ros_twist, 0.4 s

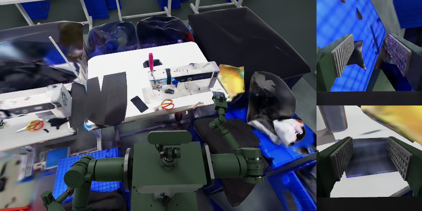R 675 -507 17, 90 -24 -36, -25 -97 1, 48. L 124 593 -246, 73 -37 -58, 43 -41 81, 48. Camera -188 42 1182, 55 -1 -83, -3 -100 -1

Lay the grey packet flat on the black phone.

right_twist: {linear: {x: -0.039, y: 0.016, z: 0.001}, angular: {x: 0.02, y: 0.03, z: -0.72}}
right_gripper: {position: 0.048}
left_twist: {linear: {x: 0.000, y: 0.000, z: 0.000}, angular: {x: 0.00, y: 0.00, z: 0.00}}
left_gripper: {position: 0.050}
